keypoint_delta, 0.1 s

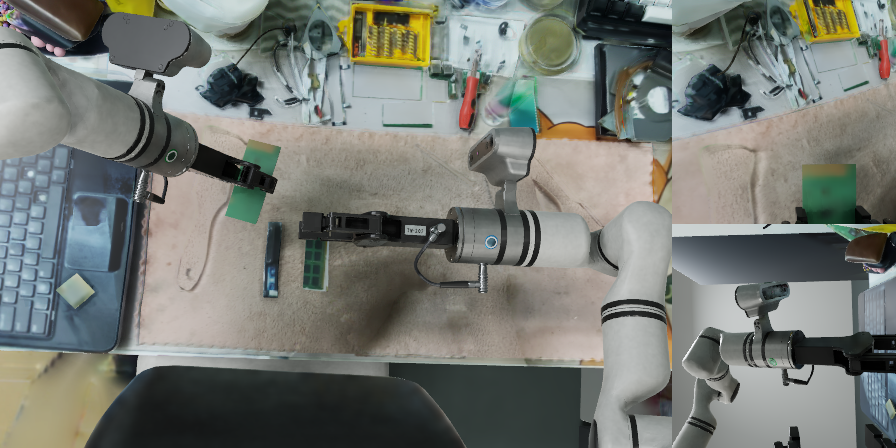R 48 657 81, -100 0 4, 0 100 0, 58. L -20 762 149, 49 87 -3, 82 -48 -31, 43. Camera 862, 10 99 13, 99 -10 0

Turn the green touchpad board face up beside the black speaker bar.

R500500500500496500500505500 L486496494516479505541481493
